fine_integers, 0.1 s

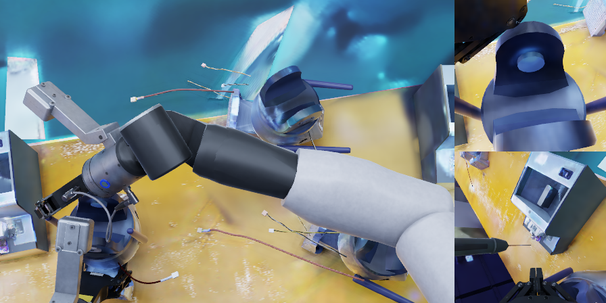R 365 315 185, -11 74 -67, 46 -56 -69, 0. L 284 263 55, 50 -16 -85, -29 -96 0, 60. Camera 181 73 1004, 27 -4 -96, -16 -99 0
36490,31495,18512,-22269,-6004,-1169,0,28396,26294,5522,29118,-4366,8249,5979

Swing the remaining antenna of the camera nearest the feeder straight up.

37064,30848,18595,-22310,-6148,-1183,0,28398,26283,5530,29131,-4360,8262,7037
